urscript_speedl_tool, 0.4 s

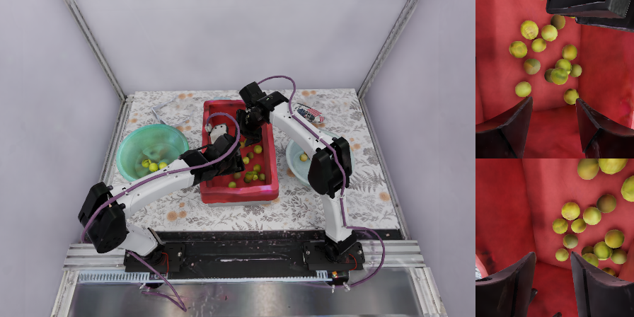R 6 793 539, -36 90 25, 93 37 0, 43. L -16 788 435, 27 72 64, 93 -37 2, 50. Camera 956, -1 86 50, 100 1 0

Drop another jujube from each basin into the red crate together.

speedl(in_tool([0.045, 0.055, -0.152, 0.05, 0.03, -0.46]), a=5) # right
rq_move(128) # right
speedl(in_tool([0.141, -0.080, -0.110, 0.28, -0.04, -0.20]), a=5) # left
rq_move(106) # left
